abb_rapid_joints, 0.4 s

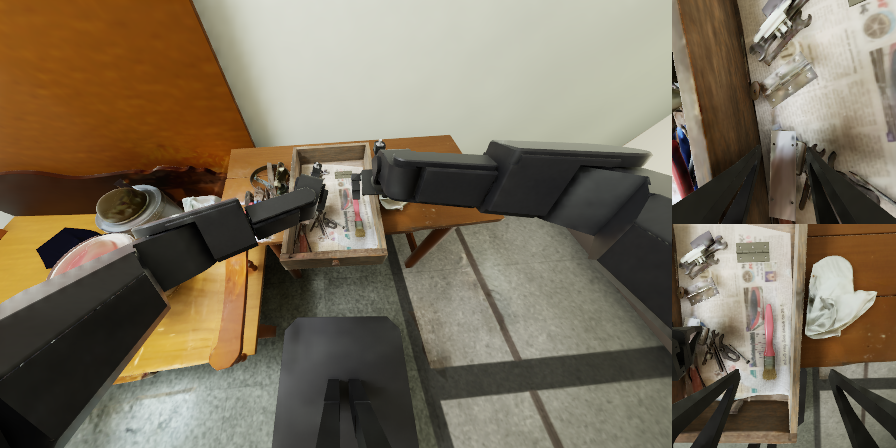R joints -62 24 89 -102 -82 -76 51, 567 -86 148, 34 2 -94, 4 -100 0, 99. L joints 44 -19 -75 79 40 49 -68, 611 117 51, 39 14 -91, -16 -96 -22, 48. Torso joints 20. Base. Camera 214 27 574, 51 0 -86, -1 -100 -1
T_ROB_R: MoveAbsJ [-62.4,23.8,88.7,-101.9,-81.6,-75.7,51.5], vmax, fine, tool0;
T_ROB_R: g_MoveTo 98.9;
T_ROB_L: MoveAbsJ [43.9,-19.0,-74.8,78.5,40.1,48.9,-67.7], vmax, fine, tool0;
T_ROB_L: g_MoveTo 48.4;
Set_torso [20.0];
Set_base [0.0,0.0,0.0];

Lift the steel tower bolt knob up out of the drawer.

T_ROB_L: MoveAbsJ [43.9,-18.5,-74.8,76.9,40.1,48.2,-66.0], vmax, fine, tool0;
T_ROB_L: g_MoveTo 48.2;
Set_base [-0.3,-0.1,0.0];
